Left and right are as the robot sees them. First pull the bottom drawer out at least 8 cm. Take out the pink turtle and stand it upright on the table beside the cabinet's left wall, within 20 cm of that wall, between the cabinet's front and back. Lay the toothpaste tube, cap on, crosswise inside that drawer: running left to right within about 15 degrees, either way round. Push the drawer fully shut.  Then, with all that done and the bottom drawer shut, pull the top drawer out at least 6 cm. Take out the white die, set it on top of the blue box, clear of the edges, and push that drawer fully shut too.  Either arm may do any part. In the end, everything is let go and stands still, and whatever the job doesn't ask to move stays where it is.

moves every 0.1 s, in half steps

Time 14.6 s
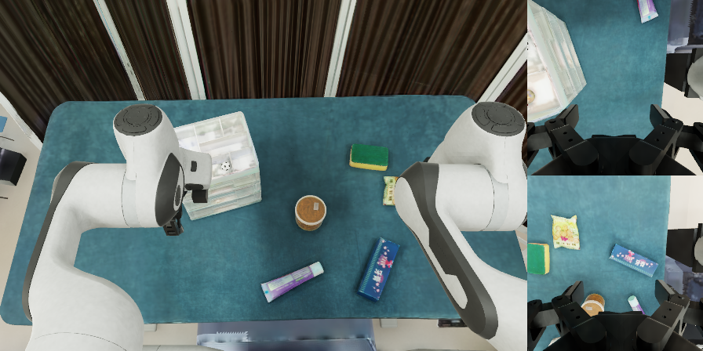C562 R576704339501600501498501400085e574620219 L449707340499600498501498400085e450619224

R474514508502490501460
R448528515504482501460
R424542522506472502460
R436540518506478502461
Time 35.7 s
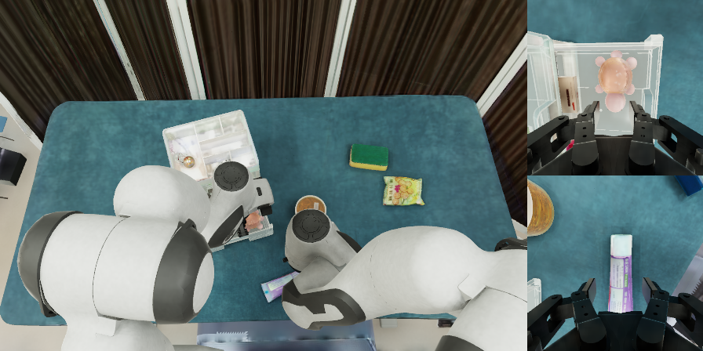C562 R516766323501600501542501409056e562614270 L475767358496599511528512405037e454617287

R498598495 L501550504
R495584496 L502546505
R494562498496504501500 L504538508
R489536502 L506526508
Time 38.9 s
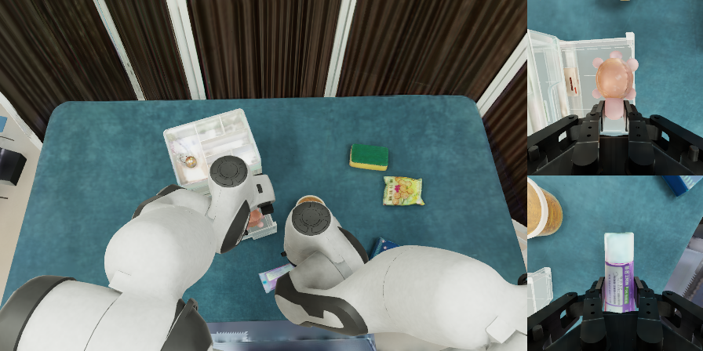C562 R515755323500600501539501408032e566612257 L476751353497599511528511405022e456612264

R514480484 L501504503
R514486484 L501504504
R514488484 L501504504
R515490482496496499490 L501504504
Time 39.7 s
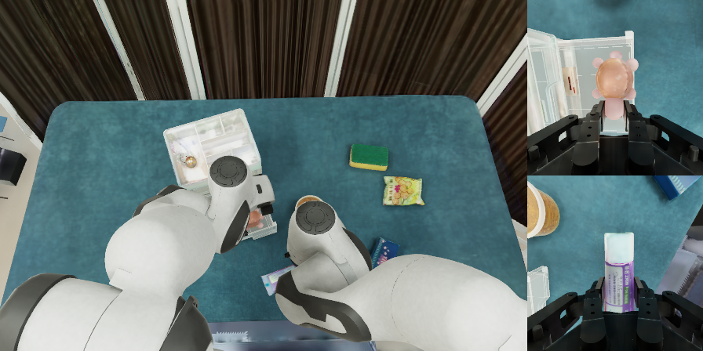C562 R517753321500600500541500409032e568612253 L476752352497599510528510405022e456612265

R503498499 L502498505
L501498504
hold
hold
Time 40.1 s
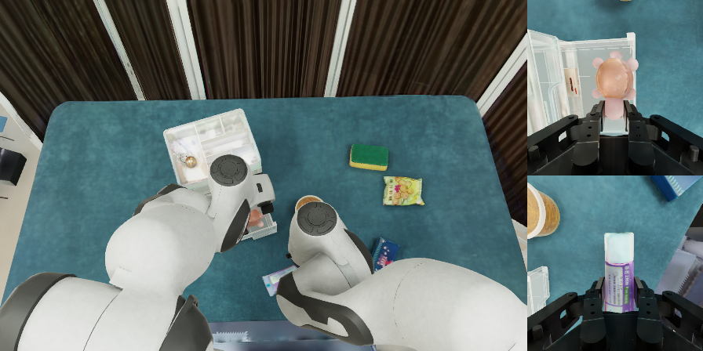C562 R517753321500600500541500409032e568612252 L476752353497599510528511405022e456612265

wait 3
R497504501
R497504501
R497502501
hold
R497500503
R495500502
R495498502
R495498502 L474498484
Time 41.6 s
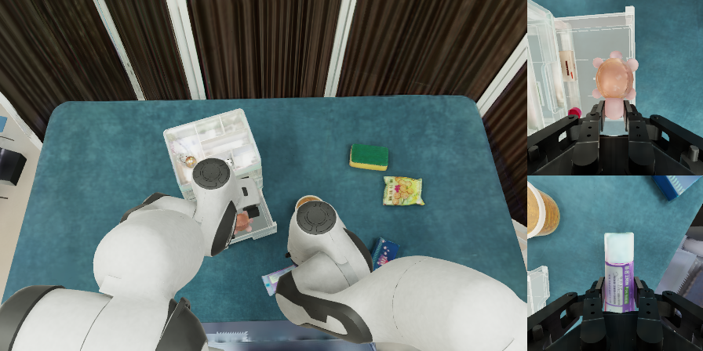C562 R517753321500600500541500409032e568612253 L467753350497600508528509404022e455612262

L427488455
L416488451
L436490460
L433492461
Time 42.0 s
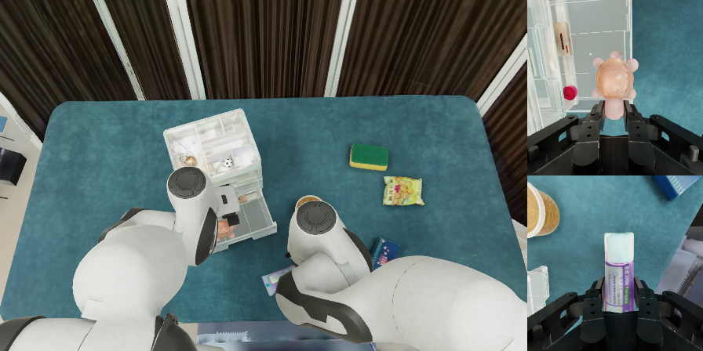C562 R517753321500600500541500409032e568612253 L456752345497600508528509404022e453612256

L429494462
L417496460
L433496468
R478484507504500499490 L432498472
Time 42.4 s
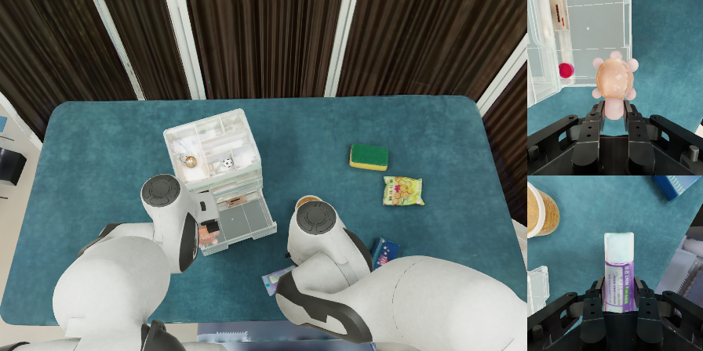C562 R517753321500600500541500409032e568612253 L446752341498600508529509405022e452612252

R454466516506502500490 L431500473
R433450521510502501490 L420504474
R441454517508504501490 L432504476
R439454517509504499490 L428506481
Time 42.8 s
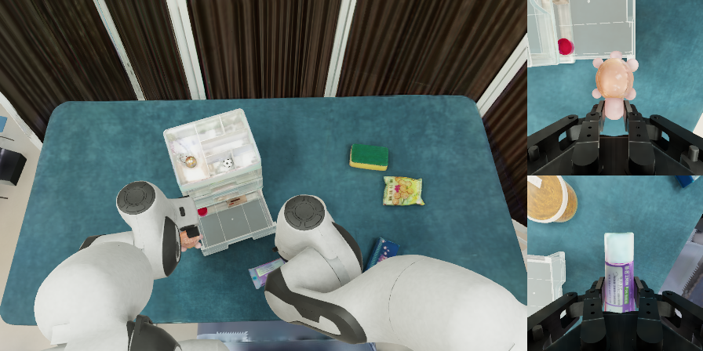C562 R508747324497600503541504409032e567612252 L435753339498600509530509405022e451612252

R440454521507506498490 L427510485
R432452525508506496490 L417514490
R446462521508506496490 L433514491
R442474532508506496490 L433520504
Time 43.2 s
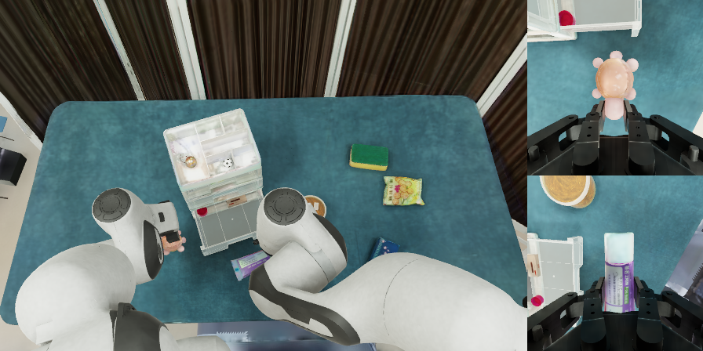C562 R498740327495600507540508409032e566612253 L424754337498599510530511405022e449612254

R440484543506506496490 L431524520
R433488552506506496490 L421530531
R443494546503506497490 L434528530
R445510553503506497490 L444536544
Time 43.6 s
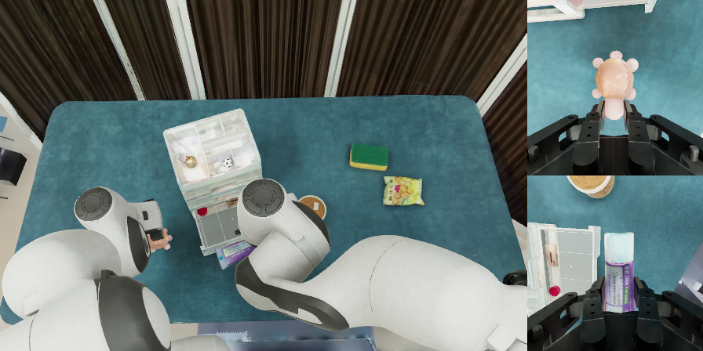C562 R489738334495599510539512409032e563612259 L414757340497599511529511405022e445612262

R449524560503506497490 L455540561
R446534570505508498490 L460546577
R455530556503506499490 L473538565
R457540555504506501490 L487544572
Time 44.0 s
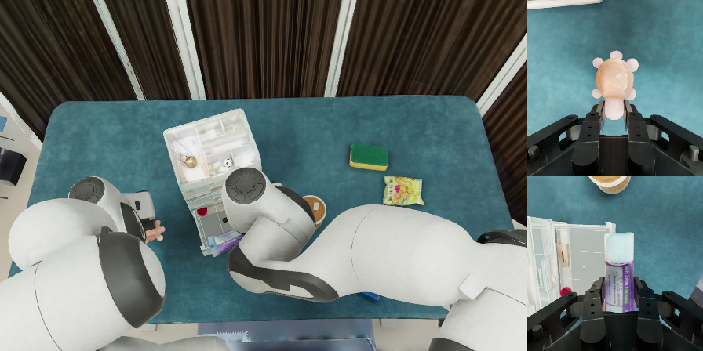C562 R484741342497599511537512408032e560614271 L408761348497599511529511405022e442614275

R462546554503506503490 L500548578
R462552559505506504490 L507550589
R471542547505504504490 L509540571
R472550549505504504490 L514550569
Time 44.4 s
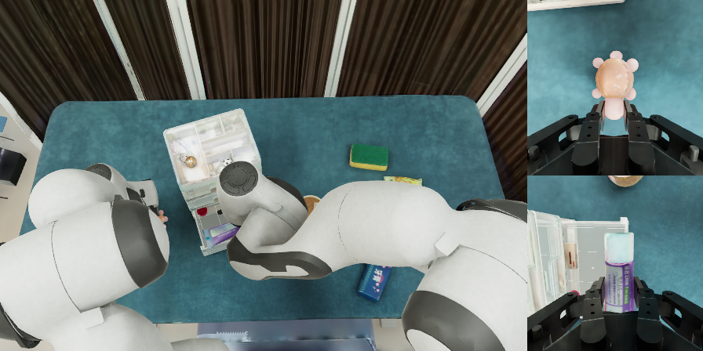C562 R480747348496599512536512408032e557618282 L408767358497599510528510405022e441618288

R474558550507506505490 L518560568
R476550543508506503490 L516552557
R477560541506504502490 L512538543
R475564540505504504490 L506522525
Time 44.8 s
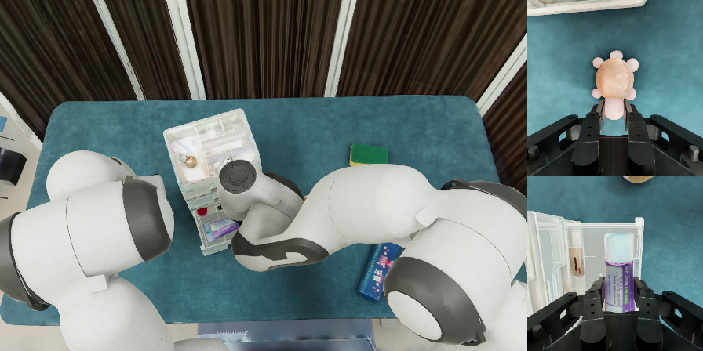C562 R479755354496599513535514407032e554622291 L410773364497600509528510405022e440622297

R478568539507504505490 L503508516
R479570535507504505490 L505502515
R482568527505504504490 L505508515
R481564523505504504490 L505514515
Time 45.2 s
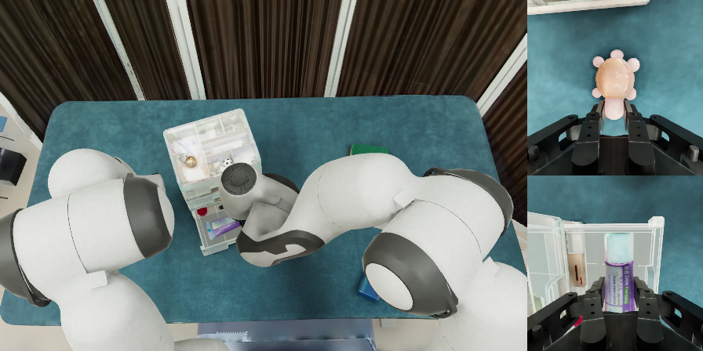C562 R478765359496599514534515407032e551628298 L410774365497600510528510405022e440623298

R481556517505504504490 L507514511
R483552513505504504490 L506512508
R482534509505504504490 L507510509
R483518505505502504490 L507510509
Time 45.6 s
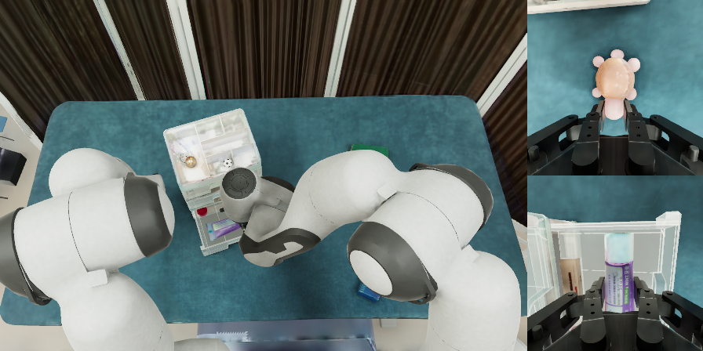C562 R478773360496599515533515407032e548632303 L410774365497599510528510405022e440623299

R485512505505502504490 L507506509502500501528
R485510505505502504490 L507504509502500501528
R488508504505502504490 L508490507502500501528
R489506502505502504490 L507476505500500500521
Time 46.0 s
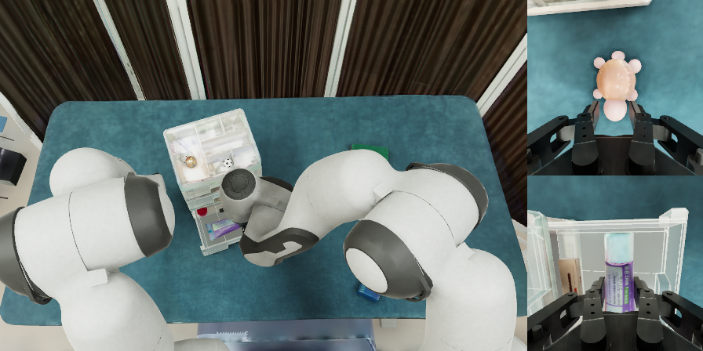C562 R478774361496599515533515407032e547633304 L410774365497599510528511405041e440623298

R489504502505502504490 L508446496500498500513
R489502500505502504490 L510418489500498500505
R489500500 L514396477
R489500500 L518410474
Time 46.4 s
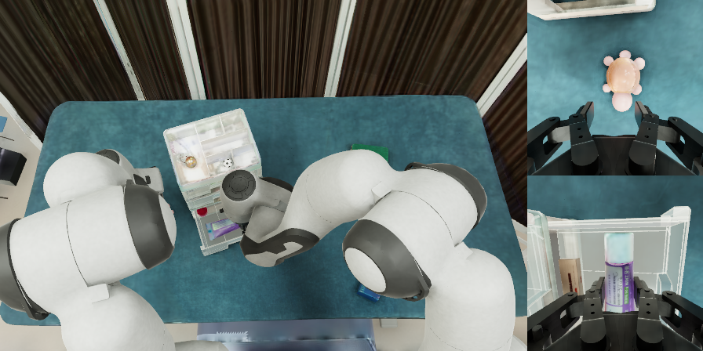C562 R477774361495599516532517407032e546633304 L409766367496599511528512405050e441620293

R490498499503500503514 L519438471
R494496500502500501506 L519466471
R499484497502500501506 L516486472
R501474496 L515494476
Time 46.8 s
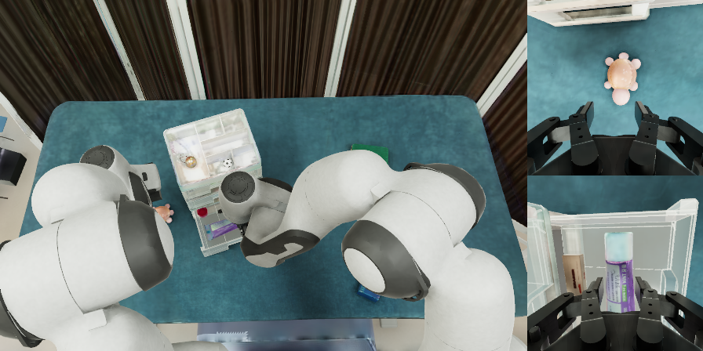C562 R476774361494598517532518407038e546633303 L410761366497599512528512405050e442617286

R504446489 L514496479
R508426484 L512492483
R512422479 L508492490
R523424472 L502492494
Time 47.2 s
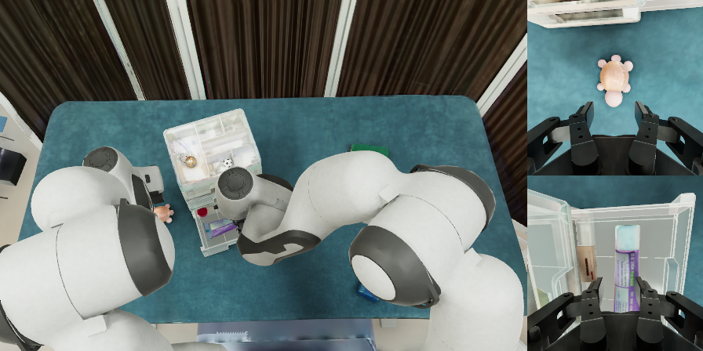C562 R473766362492598519531521407038e548630301 L412761363497599510529511405050e443616285

R531434466496500494500 L499496497
R534446465494498494500
R535456466494498494500
R535466468494498494500
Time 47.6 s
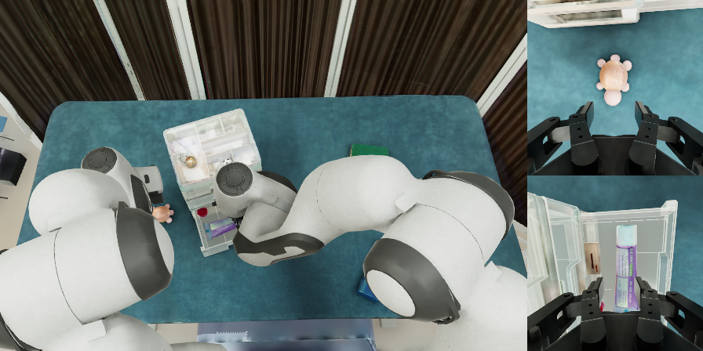C562 R474758361492598520530521407038e551626296 L412760363497599510529511405050e443616283

R532472469494498494500
R530474470494498494500
R529474472496498494500
R529474472496498494500
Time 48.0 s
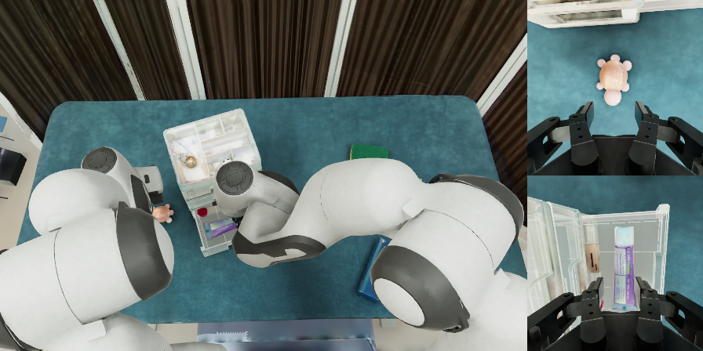C562 R474755359492598519530521407038e552624293 L412760363497599510529511405050e443616283

R529476472496498494500
R528482474493498495500
R528488476493496495500
R527492478494496494500
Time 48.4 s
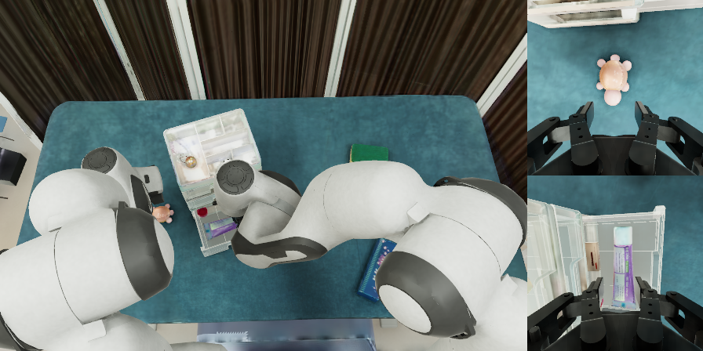C562 R475753359492598519530521407038e553623291 L412760363497599510529511405050e443616283

R526496480496498494500
R524496479496498494500
R523496478496498494500 L499500504
R519494481495498496500 L499500504
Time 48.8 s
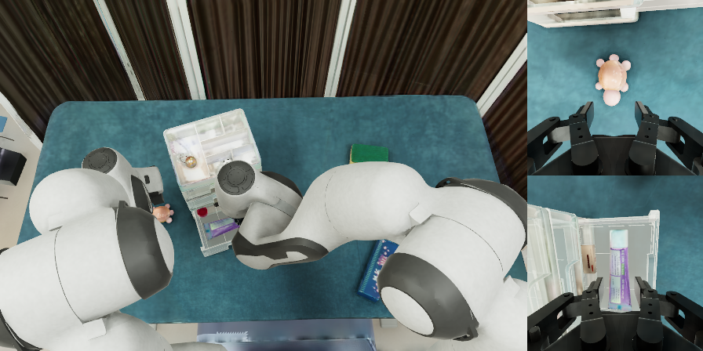C562 R476754357494598518531519407038e554622291 L412760363497599510529510405050e443616284

R515492488 L498498506
R508494494 L498498506
R504498499 L499498504
hold
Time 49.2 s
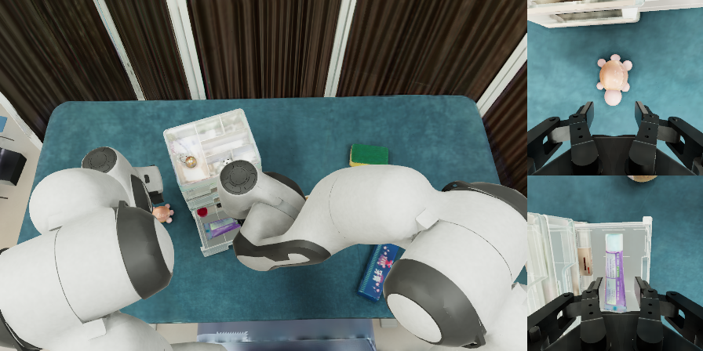C562 R478752356495598517532518407038e555621289 L411760363497599510529511405050e443616284

R497504501
R495504502
R495502502
R495502502
R495502502
R495502502
R495502502
R495502502
R513510481506492500494
R532520458510486501494
R549526441516480502500
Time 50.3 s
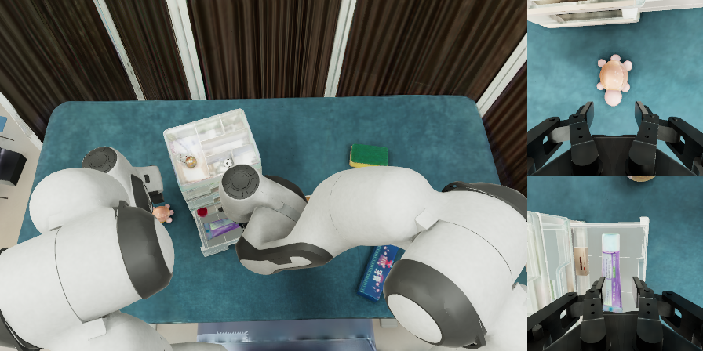C562 R479755353494598518536519408032e555621288 L411760363497599510529511405050e443616284

R566530432519476500500
R577530432521476501500
R576526436521476501500
R573526437521474501500
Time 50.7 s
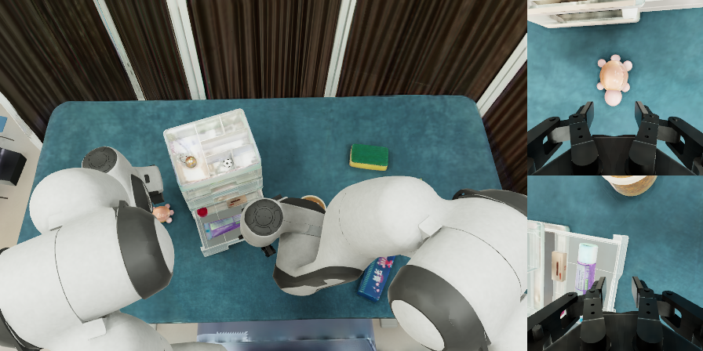C562 R490761345493596526549526417032e556620286 L411760363497599510529511405050e443616284

R570528436520470498500
R554522445515476501500
R547524446513472498500
R541528449514468496500
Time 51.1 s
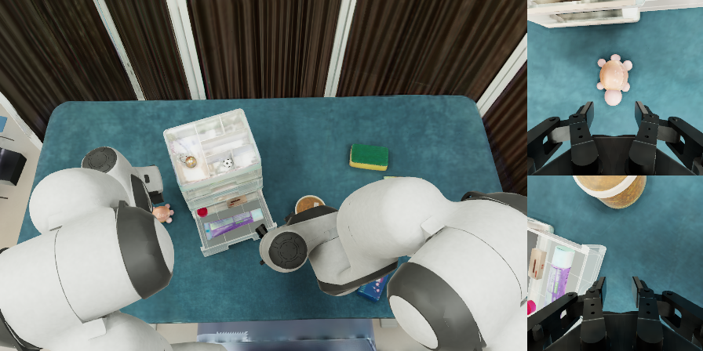C562 R499767338491594533563531429032e556619286 L411760363497599510529511405050e443616284

R520532462515462495500
R499536478513460494500
R481528506512460491500
R472518532513460488500
